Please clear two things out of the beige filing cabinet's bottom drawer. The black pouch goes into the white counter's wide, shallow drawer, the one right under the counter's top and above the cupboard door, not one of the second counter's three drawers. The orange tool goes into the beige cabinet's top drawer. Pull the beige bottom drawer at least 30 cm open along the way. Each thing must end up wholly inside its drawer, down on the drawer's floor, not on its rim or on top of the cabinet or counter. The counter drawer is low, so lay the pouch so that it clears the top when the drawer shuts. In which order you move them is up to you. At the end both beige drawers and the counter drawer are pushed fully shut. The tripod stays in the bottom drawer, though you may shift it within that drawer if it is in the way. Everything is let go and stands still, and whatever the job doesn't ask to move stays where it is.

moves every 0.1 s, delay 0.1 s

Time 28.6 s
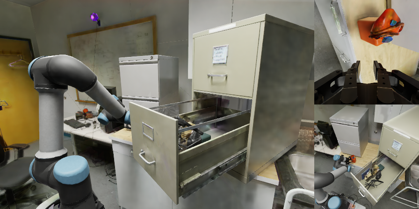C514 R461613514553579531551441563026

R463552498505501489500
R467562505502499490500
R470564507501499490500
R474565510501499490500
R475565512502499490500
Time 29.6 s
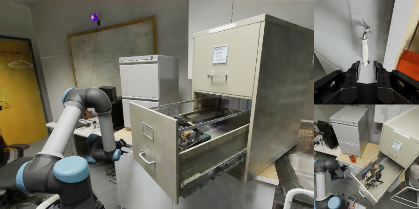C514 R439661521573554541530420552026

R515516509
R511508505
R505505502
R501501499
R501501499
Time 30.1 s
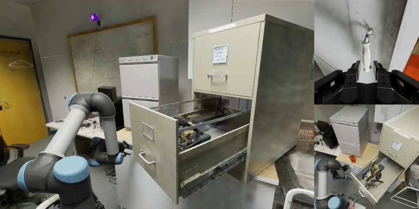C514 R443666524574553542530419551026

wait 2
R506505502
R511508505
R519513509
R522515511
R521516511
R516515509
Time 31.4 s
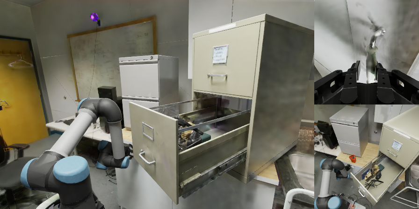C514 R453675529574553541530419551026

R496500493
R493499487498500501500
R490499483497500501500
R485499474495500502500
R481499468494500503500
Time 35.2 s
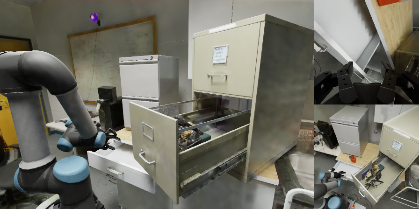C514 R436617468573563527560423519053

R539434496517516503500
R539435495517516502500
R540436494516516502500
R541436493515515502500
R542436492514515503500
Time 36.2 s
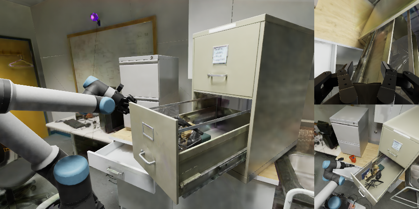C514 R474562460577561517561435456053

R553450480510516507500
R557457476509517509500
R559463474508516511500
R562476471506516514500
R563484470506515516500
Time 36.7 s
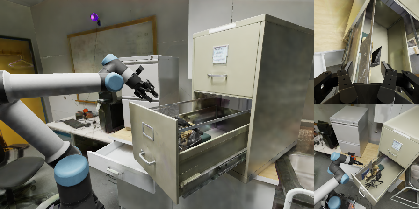C514 R502542449569572506555452431053

R564500468505514519500
R563510468504512521500
R559527471504509523500
R555535474504508524500
R549547479505505526500
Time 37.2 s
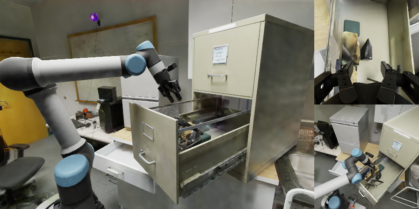C514 R527548437546589501554473420053

R545551482505504527500
R536554487506501526500
R531551490506501524500
R521539494505500517500
R515527496504501512500
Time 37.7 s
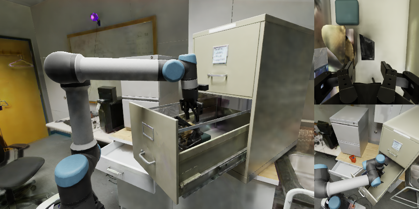C514 R545573430504600508555505417053

R506511498502500505500
R504503498
R501498499
R501498499
R501498499
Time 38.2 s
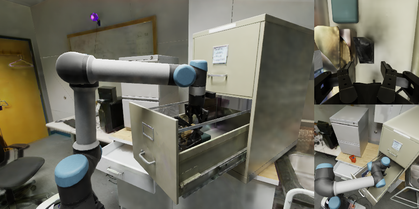C514 R547576430499599510555509417053

R501498499
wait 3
R500508501
R500516502
R500533503
R501544504
R500550505
R499547506
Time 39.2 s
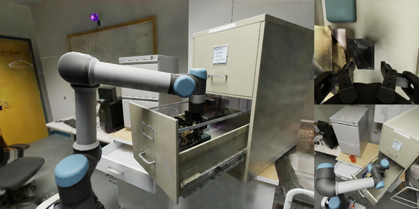C514 R547590431500599510555508417053

R499537505
R499529504
R499515502499500501460
R498508501499500501460
R498503501500500501460
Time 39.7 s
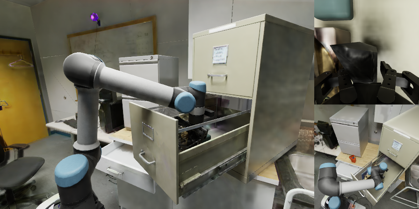C514 R547600432500600509555508417038

R499503501500500500462
R499503501500500500466
R499503501500500500466
R498495501500500501466
R499486500
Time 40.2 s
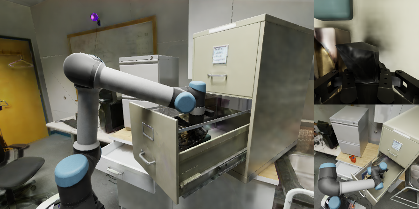C514 R547600432500600509554508417035

R500468499
R501456498
R502458498
R502468498
R501483499
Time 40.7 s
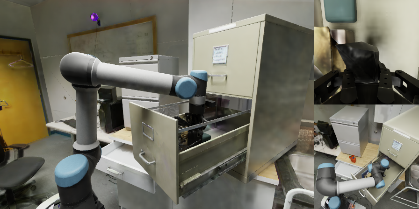C514 R548586432499600509554509417035

R500491499
R500497500
R500497500
R500497500
R500498500
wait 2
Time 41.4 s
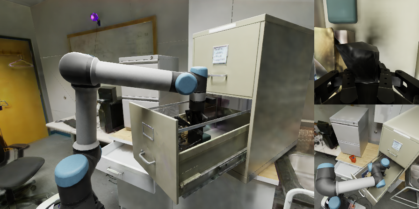C514 R548583431499600509554508417035

hold
R500491500
R500483500
R497465503497499496490
R493453505494497492490
R484441513487494484490
R478439518482492479490
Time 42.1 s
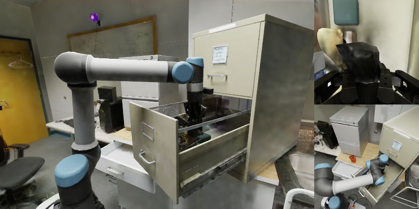C514 R546568433508600503557498418035

R471439524480491475490
R468441526481491475490
R464447530484492476490
R462450533486492476490
R458458537490491477490
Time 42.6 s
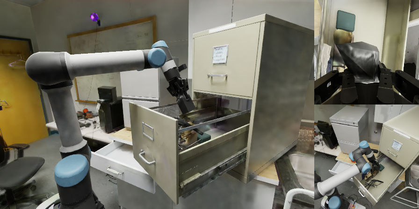C514 R533543444543588480558457431035

R455463540491490478490
R450475543493490481490
R448484544494489483490
R446502544496489487490
R446513544497489489490
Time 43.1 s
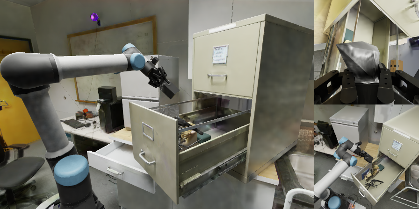C514 R511530462571568480550432447035

R449530540496490493490
R452539537495490495490
R458551532494491498490
R461556529494492499490
R466562525493494500490
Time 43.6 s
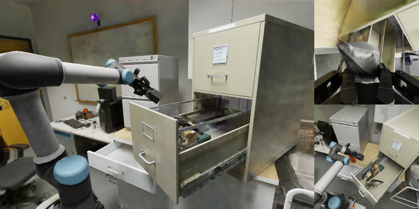C514 R489544479580559488551424459035

R467564522492494501490
R470566520491495501490
R471567518491495501490
R473569517491495501490
R474569516491495501490
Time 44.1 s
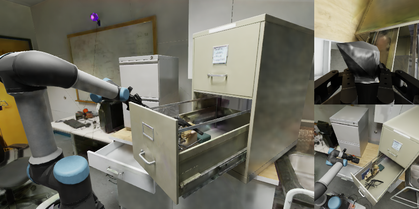C514 R474575489580559488555420475035

R475570515492496501490
R476570514492497501490
R477571513493497501490
R478570513493497501490
R479571513494497500490
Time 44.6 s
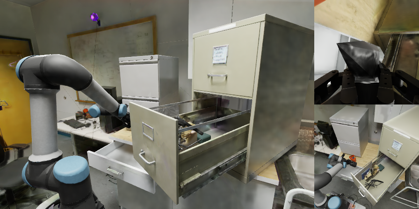C514 R465602495580559486557419486035

R480571513494498500490
R481572512495498499490
R481572512496499499490
R483570512498499498490
R485568513500499497490
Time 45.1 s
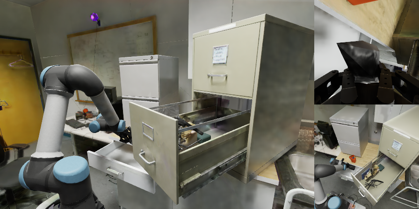C514 R455637502581557484556418493035

R488563512501499497490
R489560511502500497490
R491553508501500497490
R493549507501500497490
R496539503
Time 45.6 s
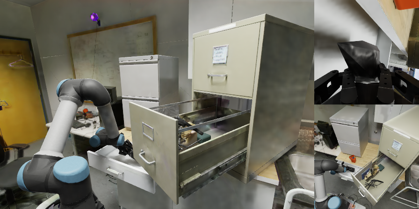C514 R451660506583554486553416492035

R498533501
R499522499
R499516499
R499508499
R499505499
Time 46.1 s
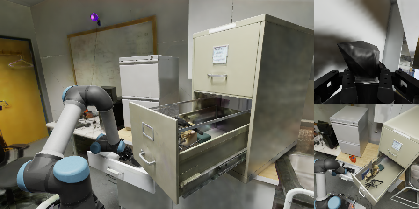C514 R450671507584553486552415491035

R500503499
R500503499
R500502499
hold
hold
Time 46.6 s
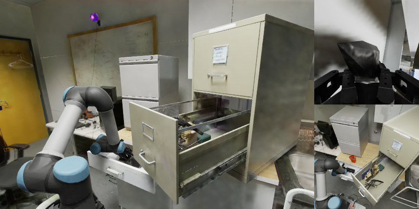C514 R450671507584553486552415491035

hold
R500500500500500500540
R499500500500500500540
R500500500500500500540
R500500500500500500532
R500500500500500500520
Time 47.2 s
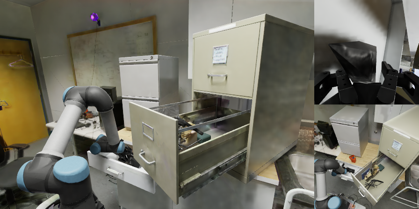C514 R450672507584553486552415492068

R500500500500500500508
R492500501
R484499502
R474498504
R470495506
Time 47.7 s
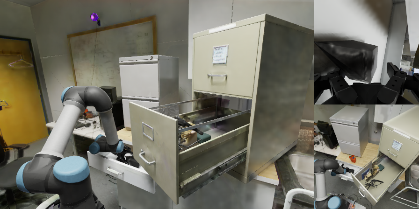C514 R447672507584553486552415492075

R468484505506501506500
R470474503511502512500
R468457498516502518460
R464447495519501521460
R458441487518496520460
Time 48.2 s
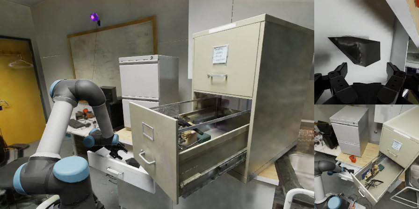C514 R431660507572569494566428478058

R455443482515492517460
R451455473508484510460
R449466468504479505467
R450491463496473497482
R452507463491472492500
